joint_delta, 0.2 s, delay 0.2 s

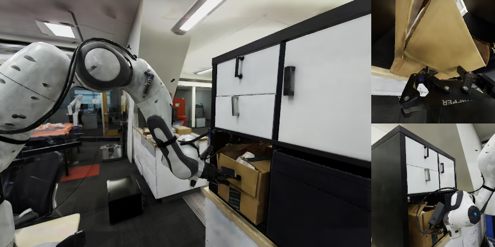R joints 3 36 3 -108 -133 140 -74, 761 -1 179, 84 -38 -38, -5 -75 65, 88. Camera 256 -471 533, 47 87 -14, 88 -47 0

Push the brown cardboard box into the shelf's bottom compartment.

R507417507371481460543499
